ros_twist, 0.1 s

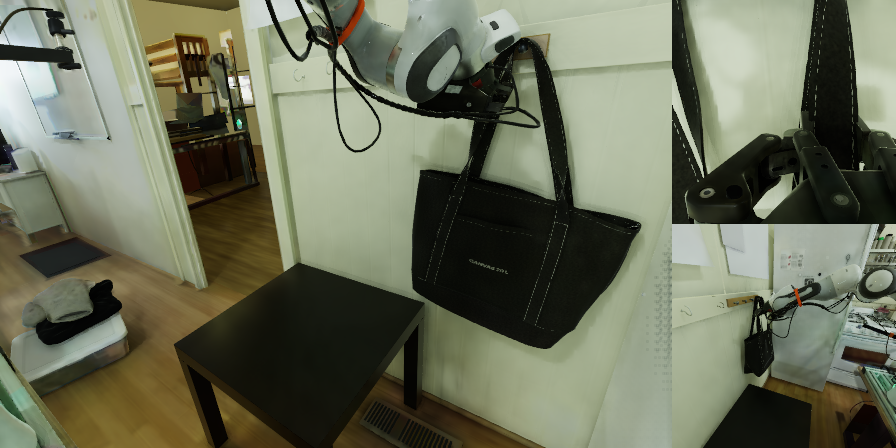R 892 -247 117, 81 -9 -59, 20 97 13, 30. Camera 72 -421 192, 74 56 -39, 57 -81 -8

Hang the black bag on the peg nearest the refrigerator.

twist: {linear: {x: -0.005, y: 0.000, z: -0.002}, angular: {x: 0.00, y: 0.00, z: 0.00}}
gripper: {position: 0.000}
